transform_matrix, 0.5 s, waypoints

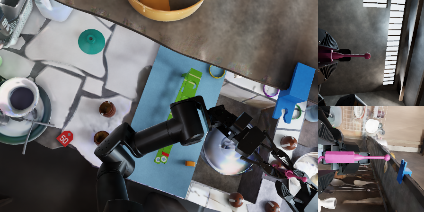R 285 -165 574, 36 88 30, 92 -39 6, 43. L 294 -136 617, -39 -88 28, -92 39 -5, 22. Camera 217 299 1380, 16 -7 -98, 33 -94 12
right matrix: -0.168 0.917 0.361 0.285 -0.255 -0.394 0.883 -0.165 0.952 0.056 0.300 0.574; gripper: 0.043
left matrix: 0.065 -0.917 -0.392 0.294 0.272 0.395 -0.878 -0.136 0.960 -0.050 0.275 0.617; gripper: 0.022

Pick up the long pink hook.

right matrix: -0.172 0.917 0.360 0.292 -0.252 -0.394 0.884 -0.147 0.952 0.061 0.299 0.581; gripper: 0.042
left matrix: 0.065 -0.917 -0.393 0.294 0.272 0.395 -0.878 -0.136 0.960 -0.050 0.275 0.617; gripper: 0.000
